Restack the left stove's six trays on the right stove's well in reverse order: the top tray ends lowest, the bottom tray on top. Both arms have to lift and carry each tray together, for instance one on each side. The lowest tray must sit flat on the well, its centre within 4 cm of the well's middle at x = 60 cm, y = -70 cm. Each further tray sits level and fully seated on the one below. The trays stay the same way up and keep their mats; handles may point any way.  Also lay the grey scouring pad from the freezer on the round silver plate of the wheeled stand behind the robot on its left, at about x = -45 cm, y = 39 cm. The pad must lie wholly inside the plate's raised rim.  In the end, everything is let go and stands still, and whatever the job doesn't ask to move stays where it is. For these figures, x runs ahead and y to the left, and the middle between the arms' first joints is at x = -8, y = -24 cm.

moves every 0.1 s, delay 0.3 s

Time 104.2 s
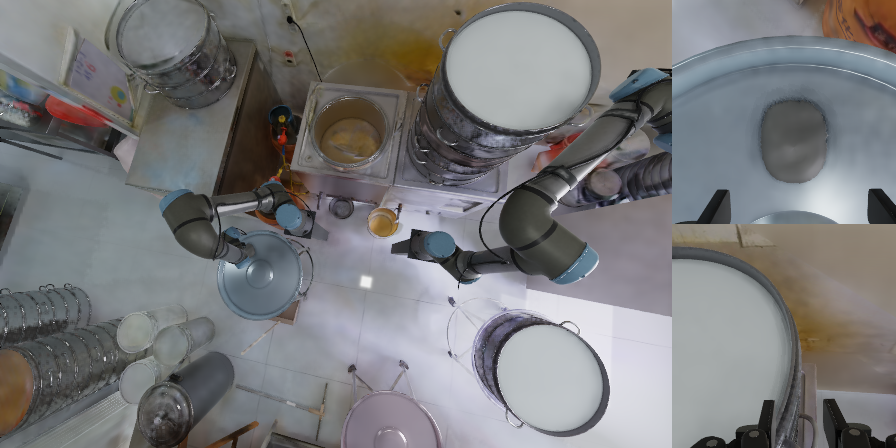C580 R707666386506570572600501490035 L306839257500600500586500551087

hold
hold
hold
hold
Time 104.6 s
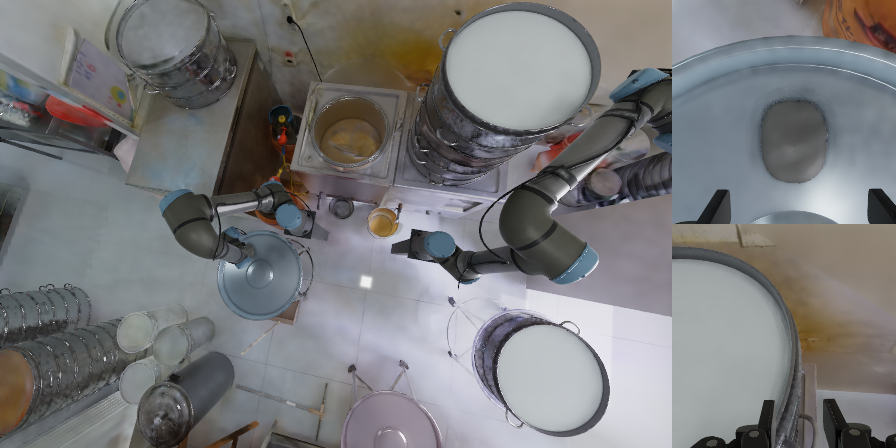C580 R707666386506570572600501490035 L306839257500600500586500551087

done
